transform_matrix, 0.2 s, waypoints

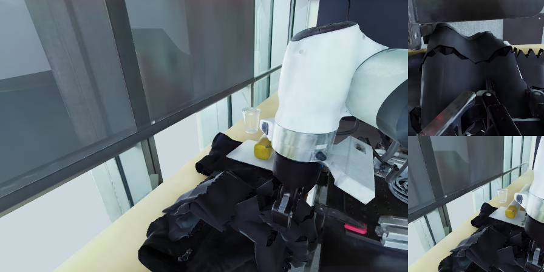R 397 257 108, 5 0 -100, 0 100 0, 33. Camera 341 578 444, 54 -73 -41, -82 -56 -9
matrix: -0.999 0.001 0.054 0.397 0.000 1.000 -0.003 0.257 -0.054 -0.003 -0.999 0.108; gripper: 0.033

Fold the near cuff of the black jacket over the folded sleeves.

matrix: -0.999 -0.010 0.049 0.389 -0.010 1.000 0.001 0.257 -0.049 0.000 -0.999 0.120; gripper: 0.000
